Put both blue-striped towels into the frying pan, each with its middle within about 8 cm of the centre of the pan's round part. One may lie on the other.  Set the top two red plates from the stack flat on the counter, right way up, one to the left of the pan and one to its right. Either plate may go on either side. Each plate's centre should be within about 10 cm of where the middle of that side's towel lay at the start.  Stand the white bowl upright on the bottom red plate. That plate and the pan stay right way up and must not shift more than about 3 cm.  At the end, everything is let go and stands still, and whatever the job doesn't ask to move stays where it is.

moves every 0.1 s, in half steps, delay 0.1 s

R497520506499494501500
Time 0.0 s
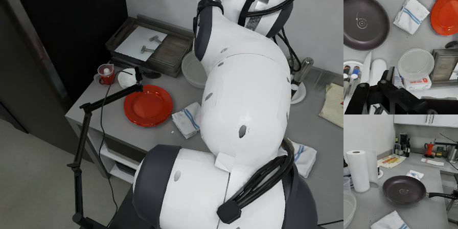C557 R547642405492596526409482538089e515581273

R494538513497490500500
R487578526496478502500
R481608539494470503500
R474640549493462505500
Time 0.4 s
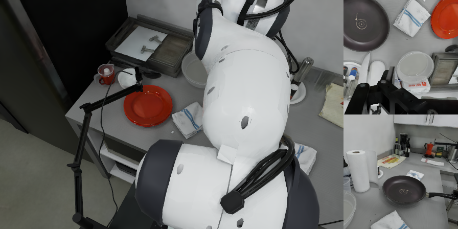C557 R546648406491597524407483534089e516580276

R471656555492458506500
R473664559492454506500
R472666561492454506500
R472664564490454508492
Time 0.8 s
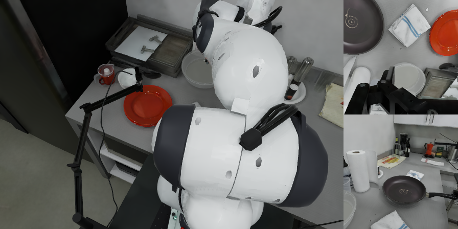C557 R542671413486598517402484515089e521577289

R472664564490454508492
R473662568490454508493
R475658572492454506500
R475658578492454506500
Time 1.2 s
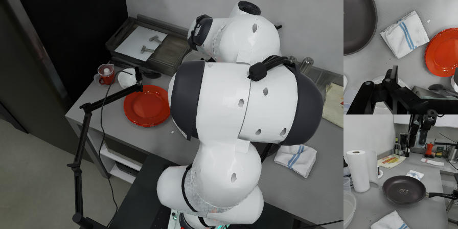C557 R538697419482598507402482493081e526578311

R475660580492454506500
R474664582493454507500
R471666582492454509500
R471660579492456509500
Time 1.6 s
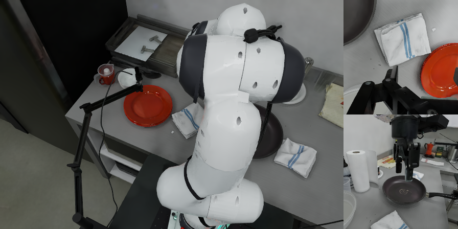C557 R535721426480598497406480472080e530586334

R475652578493458507500
R481624569496466504500
R489598560497472503500
R495556544499480501500
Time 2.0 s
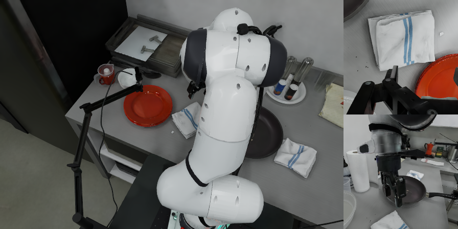C557 R531742433477597489414475456080e533599352

R499524534500488500500
R501504523500492500500
R502494515500494500500
R500492508500494500500
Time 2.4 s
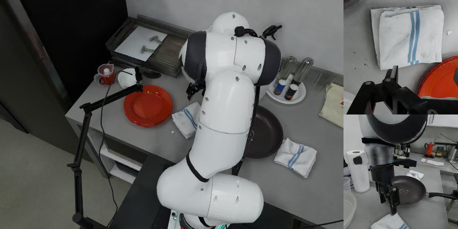C557 R530748437478597488416474452080e534605358

R500494506
R500496503
hold
hold
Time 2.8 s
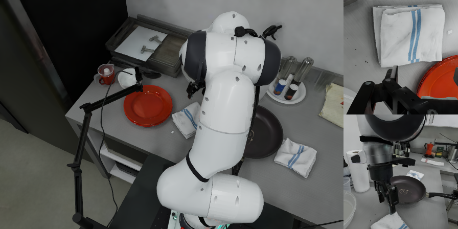C557 R530747438478597487417475451080e534605358

hold
hold
hold
hold
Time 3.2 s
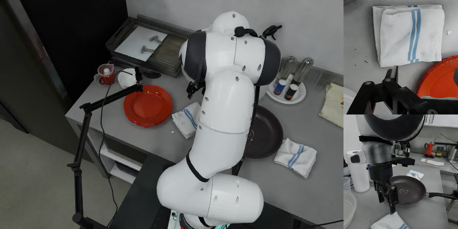C557 R530747438478597487417474450080e534606359

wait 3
R507520501
R516540501
R536586503
R554622506501498499500
R563650508
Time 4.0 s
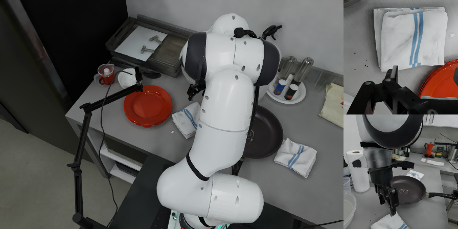C557 R532753437478596486417474450080e535609361

R563662511
R546644515
R529622518
R514596521
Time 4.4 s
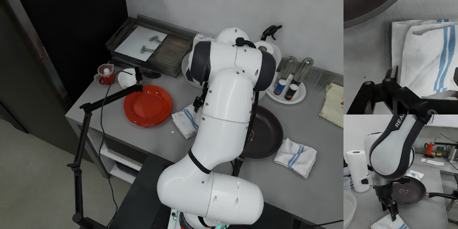C557 R540775436478596485418474450080e539623369

R505578521
R504548520
R504526517
R502512515506502500477
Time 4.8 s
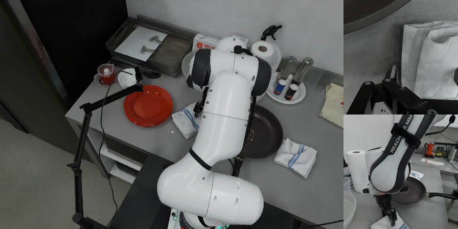C557 R541785436479596484418473449081e541632372

R503510514506502500477
R505508515506502500460
R508510515507502498466
R505512507506502500461
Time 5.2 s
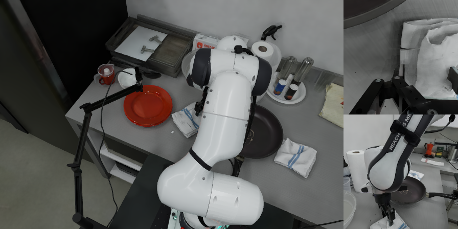C557 R541783438478596485418473449060e541631372

R500512503503502500467
R497512497503502500460
R497508497503502500460
R497504497503502500460
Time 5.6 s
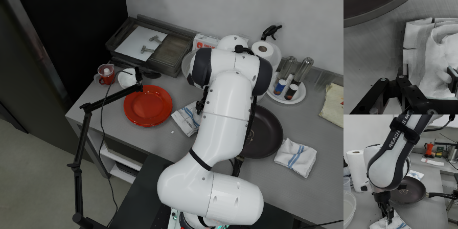C557 R541782439479597485418474449054e541631372

R497500497
R496478496
R491458495
R485416489
R479380481
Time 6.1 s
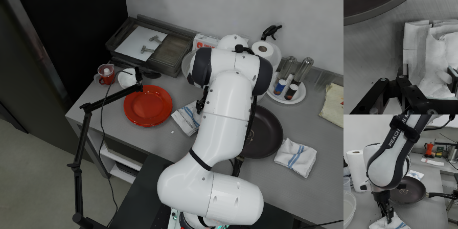C557 R541781439479597486418474448053e541629371

R469340469
R464314459
R461304451
R459308444499506499490
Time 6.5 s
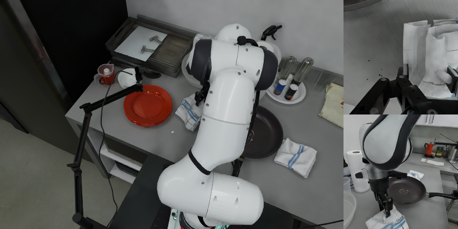C557 R538762441478597487419474447053e539617365

R465342444497506497490
R472376445497506497490
R484424453497506497490
R490460461499506499490
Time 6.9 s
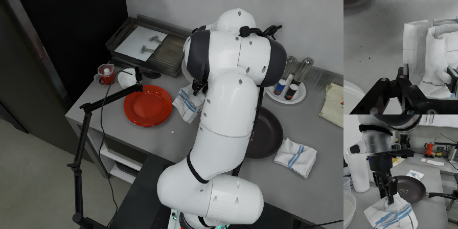C557 R534740438478597487420474447053e535602355

R496484469499506499490
R496494475499506499490
R498494479499506499490
R498490482500506497490
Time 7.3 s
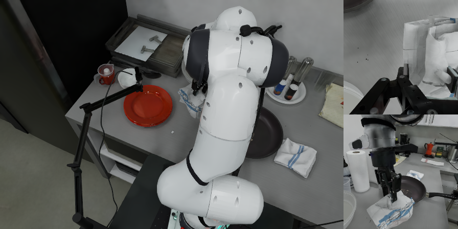C557 R533737435478596486419474447052e534599352

R499488486500506497490
R500488492
R500492497
hold
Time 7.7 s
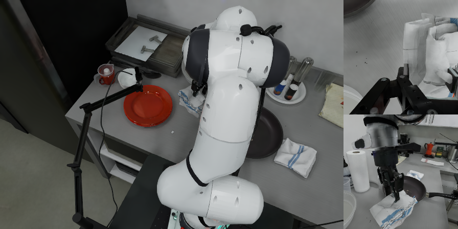C557 R533736433478597486418474449052e534598351

hold
R501504501
R500504503
R502504504
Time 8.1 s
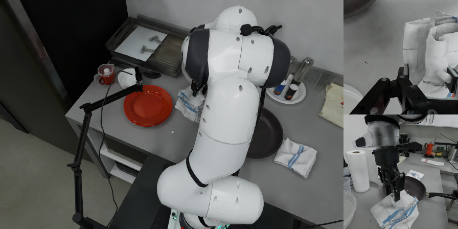C557 R532736433479597486418475449052e534597350

R502502504
R500502503
R500502503
R500502503
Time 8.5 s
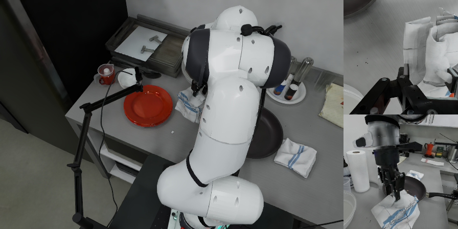C557 R533736433479597487418475449052e534597350

R500502503
R500502503
R500502503
R500502503
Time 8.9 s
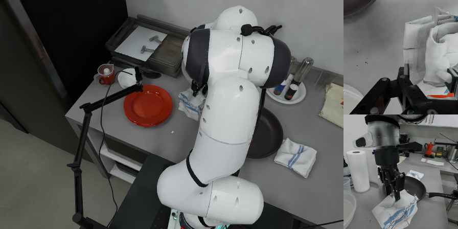C557 R533736433479597487418475449051e534597350

R500502503
R500502503
R500502503
R500502503
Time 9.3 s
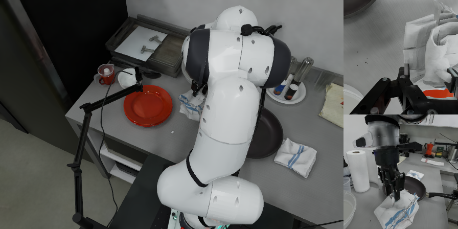C557 R533736433479597487418475449050e534597350

R500502503
R500502503500500500460
R500502503500500500465
R500502503500500500472
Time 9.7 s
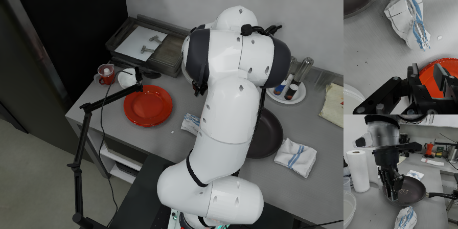C557 R533736433479597487418475449024e534597350

R499502501500500500480
R500500500500500500490
hold
hold
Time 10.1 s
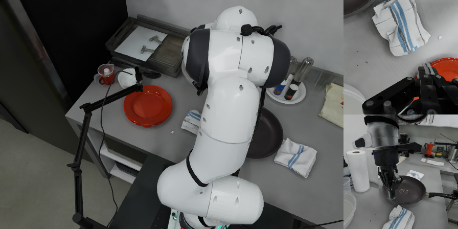C557 R533736433479597487418475449000e534598351

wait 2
R518502492500508500500
R536502484500514500500
R575506468500530500500
R605510453501542501500
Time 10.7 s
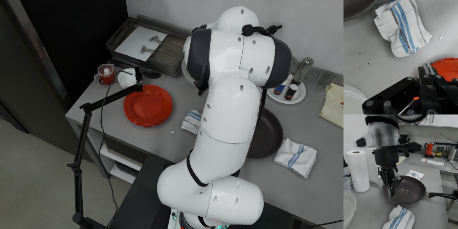C557 R535736433478597487416475452000e536598350

R630512435501556501500
R642510424501562501500
R644504420501566501500
R641498420501568501500
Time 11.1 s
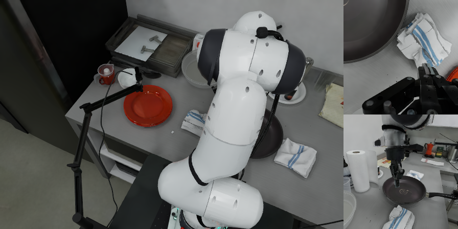C557 R557740426476597493407475475000e542598348

R637500421501568501500
R634502424501566501500
R613530435504556501500
R594558448504548501500
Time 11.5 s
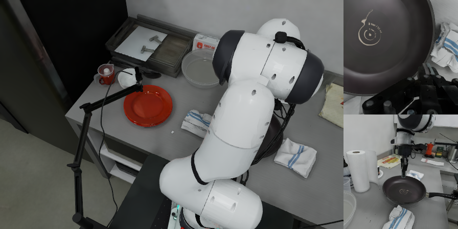C557 R580742415475597501403475506000e549598345

R559594465503532500500
R534622480500518500500
R531626490501506501500
R538618500
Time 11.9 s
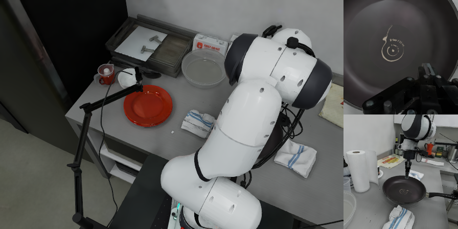C557 R591754408476597504406475522000e556603347

R559598500
R575580498
R579570496
R576564496
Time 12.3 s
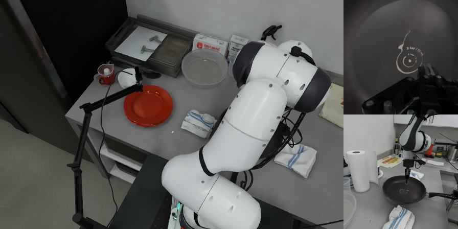C557 R598769406476597504406475523000e564614352

R558562499
R541560502
R522542506
R509524508
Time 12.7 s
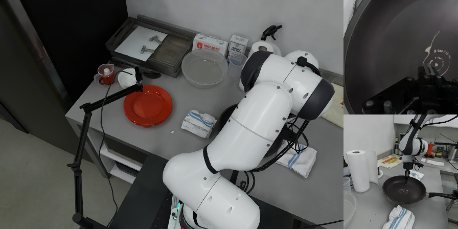C557 R607777404476597505406475523000e570622353

R503510508504498501540
R500500508504498501540
R500498506504500501540
R500498503503500500540
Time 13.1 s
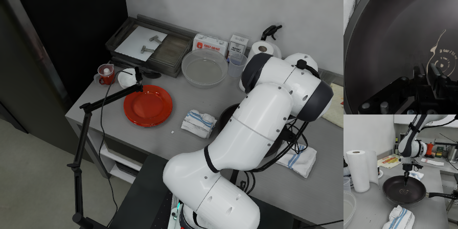C557 R608780405476597505406475523017e571625354

R500500500503500500540
R500500500501500501540
R501500499500500500534
R501500499500500500525
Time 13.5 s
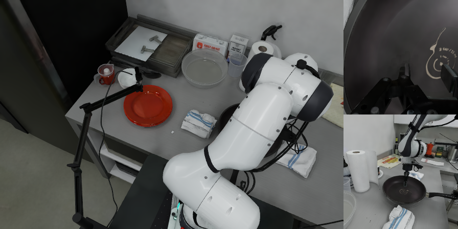C557 R608780406475597506406474522053e571625354

R501500499500500500515
R501500499500500500506
hold
hold
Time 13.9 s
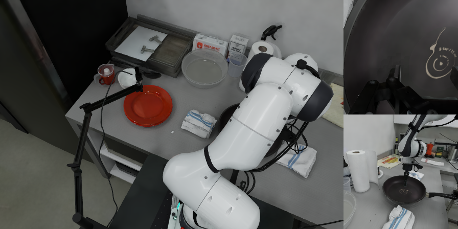C557 R608780406475597506406474522073e571624354

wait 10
R496478502500500500505
R492456503500500500505
R480408507500498500500
R468364509
R424346512499478499500
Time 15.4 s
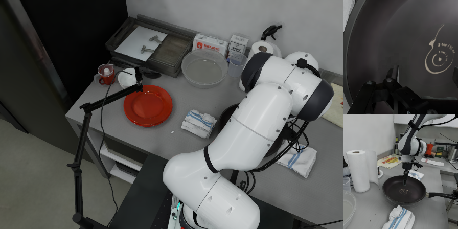C557 R609775408475597507406474521078e569622353

R386346512497460494500
R352384511495440493500
R335422509497426492500
R332458506498420490505
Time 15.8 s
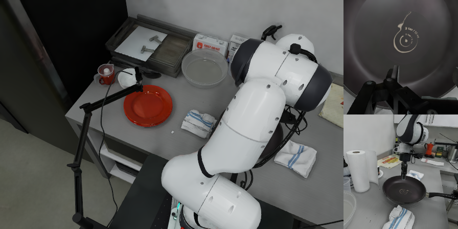C557 R595757414475597504403475501078e560609350

R340476503499416489505
R350484507502416489500
R356484512504416487500
R358482516505416488506
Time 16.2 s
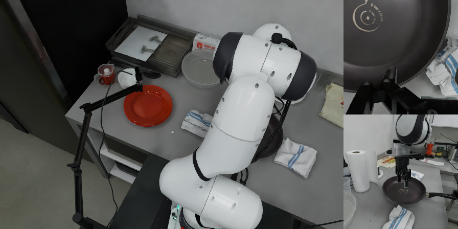C557 R570754418479598494410478461083e549603352

R361480519505414488506
R365478520505418488505
R374478520508420488500
R399480516507436490500
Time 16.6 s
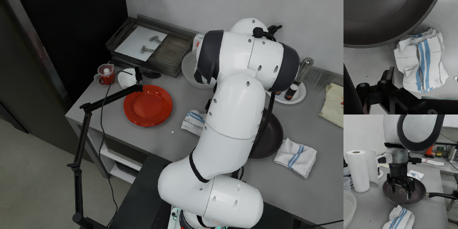C557 R548754423486598488434482427089e541602354

R424482509505448491500
R460484502505468494500
R486486498504482496500
R501486496504490496500
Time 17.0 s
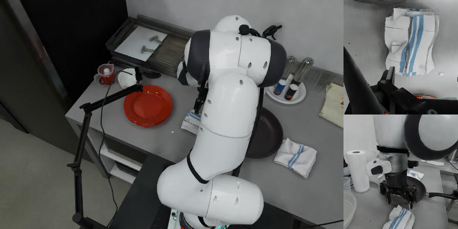C557 R535753425491599486453484413089e535602355

R505486494504494496500
R505486494504494496500
R505486494504496496500
R504486493
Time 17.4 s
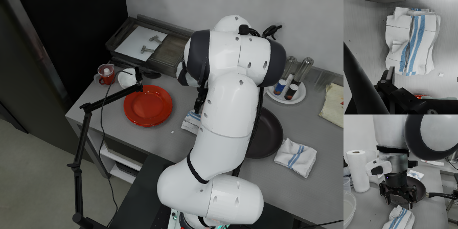C557 R535753425492599487455485412089e535602355

R503488494
R501492496
R500498497
hold
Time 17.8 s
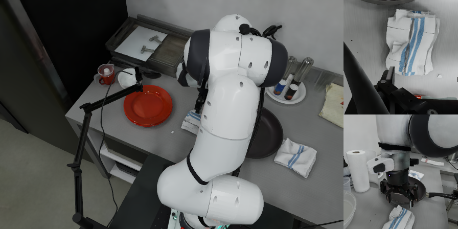C557 R536751425494599488456487411089e535600353

R497504500
R497504503
R497502503
R497502503
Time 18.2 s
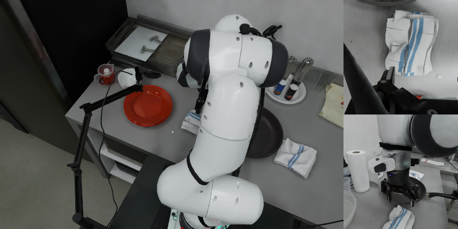C557 R536751424494599488456487411089e535600353

R499502504
R499502504
R500502503
R500502503
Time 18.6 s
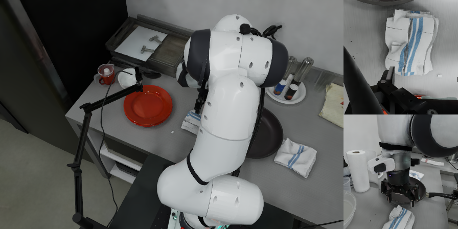C557 R536751424494599488455487412089e535600354

R499524507
R498544509
R495590514501502499500
R494628519504504498500
R493648523504506498500
R495654523503504497500
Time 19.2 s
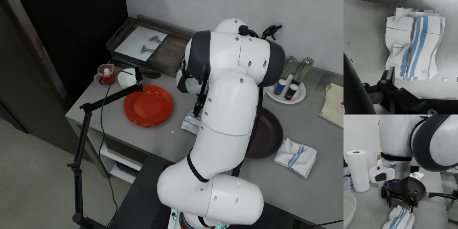C557 R535761425494599490454488412089e536606358

R498630523
R502604521
R505580518
R506566517
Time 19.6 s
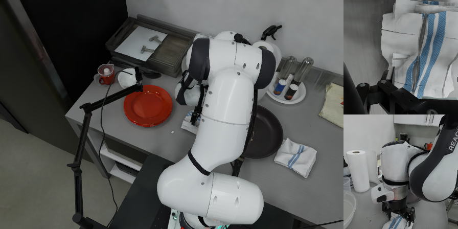C557 R533778425493599491452489413089e537618367

R509560514
R506564508
R503560503
R503556497
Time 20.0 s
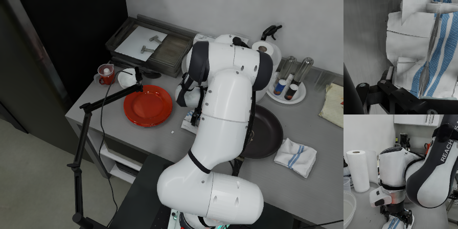C557 R534782428493599492452490413089e538622369

R500552494498500496484
R500548492498500496484
R500546492498500496469
R497546489496498496472
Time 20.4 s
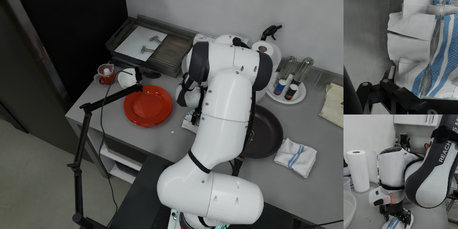C557 R534782428493600493452491413085e538623369

R497544489496498496460
R498542487496498496460
R498542487496498496460
R498540487
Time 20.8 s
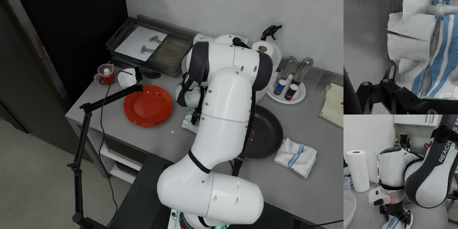C557 R534782429493600493451491413083e538623369

R498540487
R498540487
R497540486
R497540486496498496490
R497540486496498496490
R497540486496498496490
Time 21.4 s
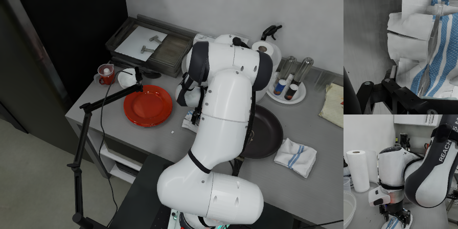C557 R535782429493600493451491413081e538623369

R497520486496498496490
R498502485496498496490
R499470483496498496490
R502442480494498497460
